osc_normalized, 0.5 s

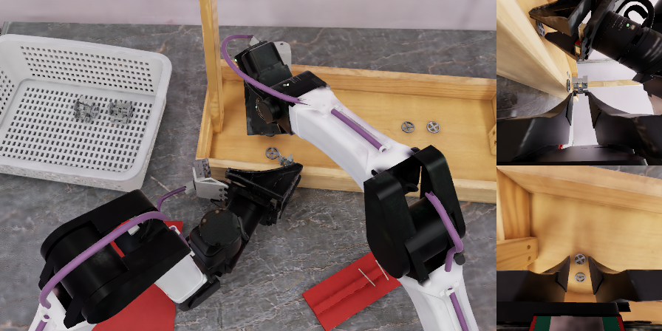R 503 -25 24, 56 5 -82, 10 -99 0, 39. L 371 -61 78, 90 -44 -2, 2 -2 100, 31. Camera -23 -3 841, 47 2 -88, 3 -100 0

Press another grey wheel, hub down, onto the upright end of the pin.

[-0.003, 0.004, 0.001, 0.000, 0.001, 0.001, 0.07, -0.002, 0.001, -0.008, 0.003, 0.003, 0.020, 1.00]
